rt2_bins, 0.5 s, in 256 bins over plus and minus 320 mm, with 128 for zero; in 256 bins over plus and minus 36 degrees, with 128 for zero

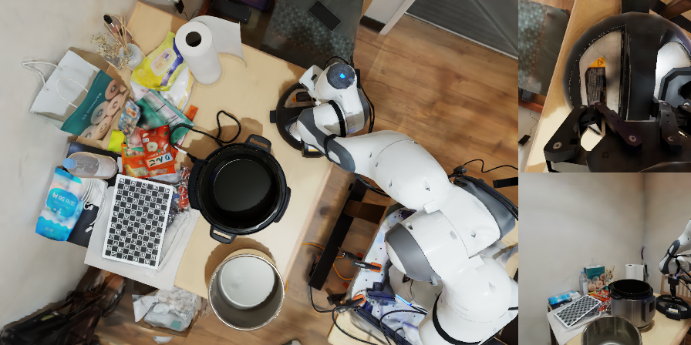R 501 -396 76, 0 0 -100, -44 90 0, 62. Camera 576 -73 1238, 1 -3 -100, -91 -41 0

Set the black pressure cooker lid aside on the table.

0 128 128 128 128 128 128 77
